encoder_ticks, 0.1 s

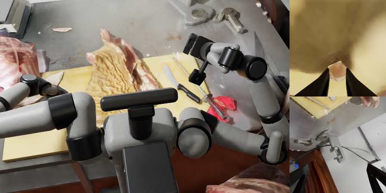R joints 40 73 125 -140 31 -38 -92, 278 -245 378, 78 1 -63, 29 88 38, 89. L joints -44 89 -57 -120 -24 -20 -62, 335 306 47, -1 -1 -100, -72 69 0, 24. Camera -364 48 1040, 58 -9 -81, -16 -99 0
2503,2875,3469,456,2402,1614,1003,89,1544,3060,1404,682,1774,1823,1340,24

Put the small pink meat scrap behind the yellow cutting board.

2503,2875,3469,456,2402,1614,1003,89,1511,3061,1431,686,1841,1845,1306,0
